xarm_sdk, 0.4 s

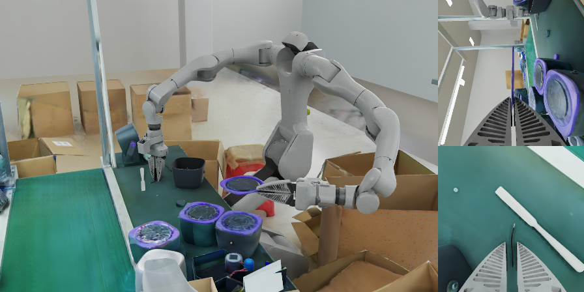R 585 -173 15, 0 1 -100, 57 -82 -1, 18. L 373 492 220, 87 -49 0, 0 0 -100, 4. Camera 944 1695 858, -31 -89 -34, -94 33 0
right.set_servo_cartesian([585.2, -172.9, 14.7, -179.7, -0.1, 34.9])
right.set_gripper_position(131)
left.set_servo_cartesian([373.3, 492.0, 219.7, -90.0, 0.2, -119.5])
left.set_gripper_position(32)

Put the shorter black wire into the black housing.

right.set_servo_cartesian([585.4, -174.1, 13.8, -179.6, -0.1, 34.8])
right.set_gripper_position(10)
left.set_gripper_position(0)
